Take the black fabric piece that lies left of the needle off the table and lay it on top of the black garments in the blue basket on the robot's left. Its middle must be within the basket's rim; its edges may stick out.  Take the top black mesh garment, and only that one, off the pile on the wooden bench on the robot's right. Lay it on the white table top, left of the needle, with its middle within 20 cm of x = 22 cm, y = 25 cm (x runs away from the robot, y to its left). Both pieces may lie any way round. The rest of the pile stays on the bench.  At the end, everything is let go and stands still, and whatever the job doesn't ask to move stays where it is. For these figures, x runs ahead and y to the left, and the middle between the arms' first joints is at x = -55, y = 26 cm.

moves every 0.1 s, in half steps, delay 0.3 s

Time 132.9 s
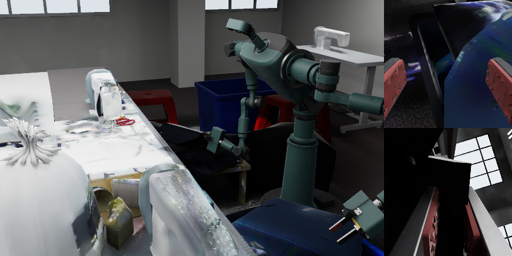C520 R514723838429486570528405510011e582666813 L609682507426567495493500600051e689598570

R500494500
hold
hold
hold
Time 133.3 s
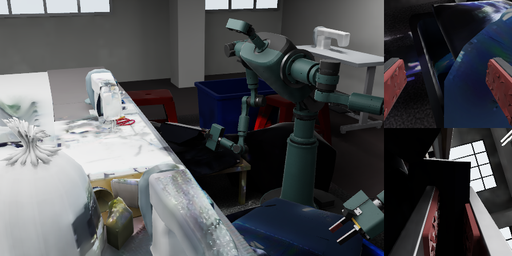C520 R512718837429484568528404506011e584665816 L609682507426567495493500600051e689598570

R497490498503498500500
R495482497506498499500
R493468495510496500500
R490454493512494501500
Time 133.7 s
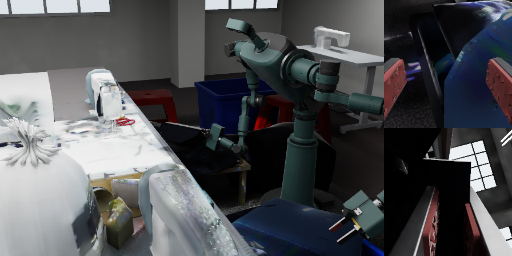C520 R512717837428483568528404506011e584665817 L609682507426567495493500600051e689598570

R489442492515490503500
R488434489517488504500
R488438489514490505500
R490446493511490505500
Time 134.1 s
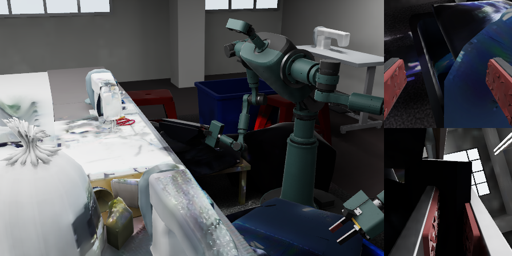C520 R510710836426478563528404500011e586663822 L609682507426567495493500600051e689598570

R493464495508492503500
R497478498506494502500
R498490499
hold
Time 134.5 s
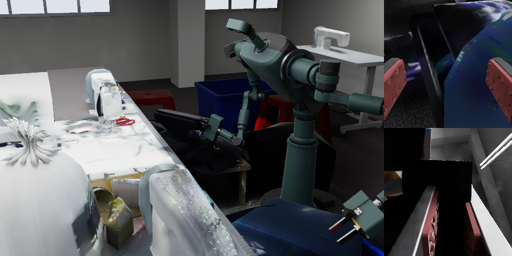C520 R508698834422470555531405493012e588661830 L609682507426567495493500600051e689598570

hold
hold
hold
hold
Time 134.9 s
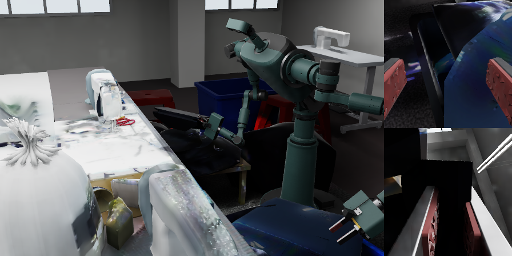C520 R508696833421469553532406492012e588660832 L609682507426567495493500600051e689598570

hold
hold
hold
hold
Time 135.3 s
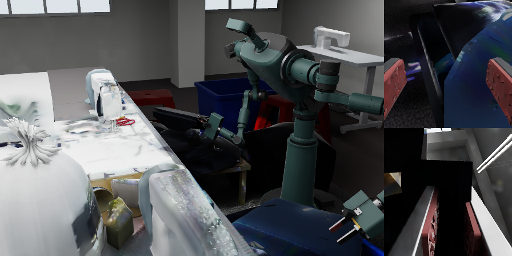C520 R508696833421469553532406492012e588660832 L609682507426567495493500600051e689598570

R500492500
R500482500500498500500
R500460497505490503500
R499442494508482506500
R497418490510474507500
R498400486510470510500
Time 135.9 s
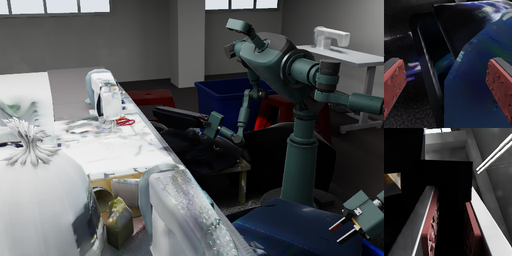C520 R507692833421468552533406492012e589658835 L609682507426567495493500600051e689598570

R500384483511464513500
R498376479509458511500
R497374476509454509500
R500378473507454507500
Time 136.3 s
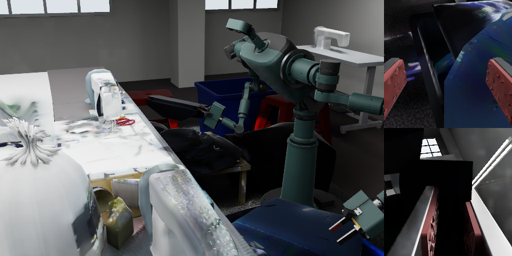C520 R507674830415459533540409492012e590649851 L609682507426567495493500600051e689598570

R499380467504452508500
R498382464502452504500
R499382460502452501500
R499384457503452500500
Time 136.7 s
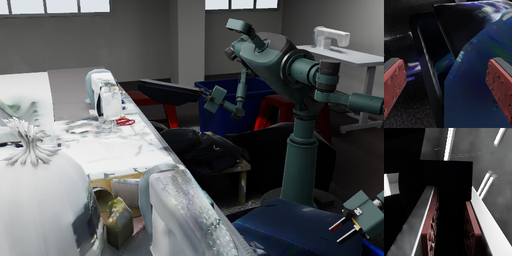C520 R506647824412452501548412502012e585630872 L609682507426567495493500600051e689598570

R497388449502452497500
R496392440502452497500
R491402430502452497500
R487408422502452497500
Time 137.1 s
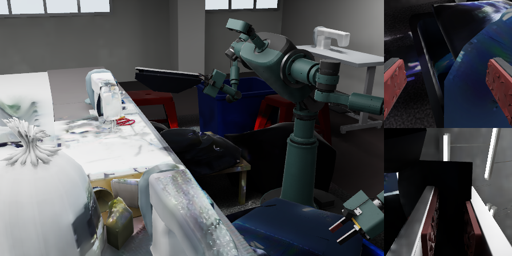C520 R506623815418452471545412517012e570605886 L609682507426567495493500600051e689598570

R482418411503452495500
R478426403503452495500
R474440393506456495500
R471452383509458494500
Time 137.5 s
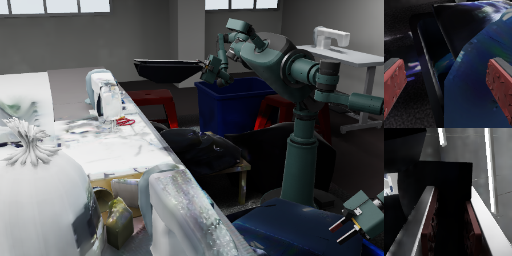C520 R503602800432454443535411530012e545579886 L609682507426567495493500600051e689598570

R467470378512468494500
R464484376515476493500e432448427
R457500381512488494500e409488418
R458512379508498496500
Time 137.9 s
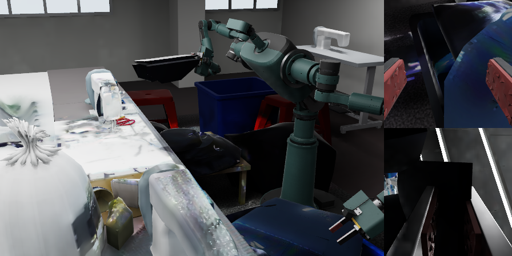C520 R497590777451460423520408534012e517560871 L609682507426567495493500600051e689598570

R453526383503506495500
R453534383502510497500
R454540386502512497500
R454544386501514496500
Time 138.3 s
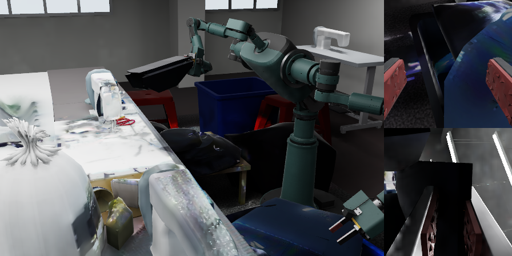C520 R488590752454468417515405529013e499558852 L609682507426567495493500600051e689598570

R453546387500514497500
R454548389501512498500
R453548390501512498500
R452550392502512497500
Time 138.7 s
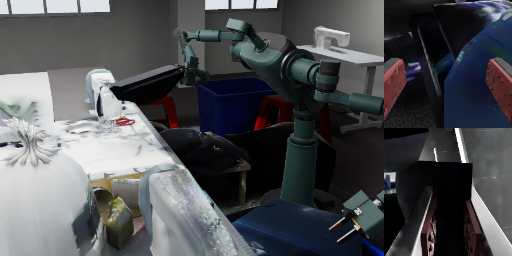C520 R477599728445470422516405525013e482570825 L609682507426567495493500600051e689598570

R452550392502512497500
R452550392502512497500
R454550393503510495500e511554422
R454552396503508495500e516554426
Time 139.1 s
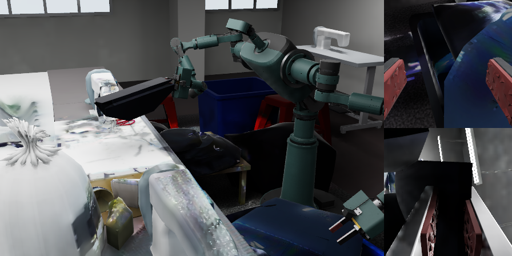C520 R466610705437472427517404522013e478582803 L609682507426567495493500600051e689598570

R458546411502508497500
R464540420502506497500
R472532436502504497500
R477524449501504498500
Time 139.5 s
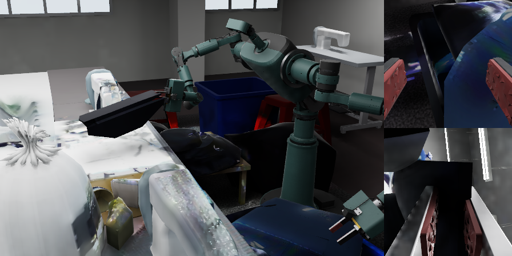C520 R456620684431476431516403518013e480593786 L609682507426567495493500600051e689598570

R484516467
R492510480501502498500
R497504490
hold
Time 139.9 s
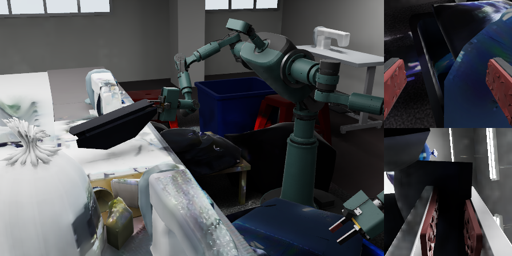C520 R450627671429478433516403516013e484598776 L609682507426567495493500600051e689598570

hold
hold
R499502502495500497500
R499504502490500493500
